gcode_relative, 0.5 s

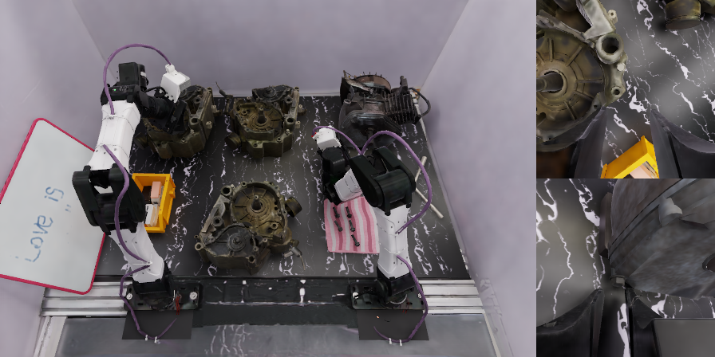R 486 -233 25, 95 -24 -21, -8 -82 57, 22. L 453 288 200, 52 -42 -74, -63 -77 0, 40. Camera -183 18 949, 51 0 -86, 0 -100 0

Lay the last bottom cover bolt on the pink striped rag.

T1 G91 G1 X0.3 Y-3.5 Z2.4 A18.4 B-1.9 C-0.6 S21.0
T2 G91 G1 X0.0 Y0.0 Z0.0 A0.0 B0.0 C0.0 S40.5
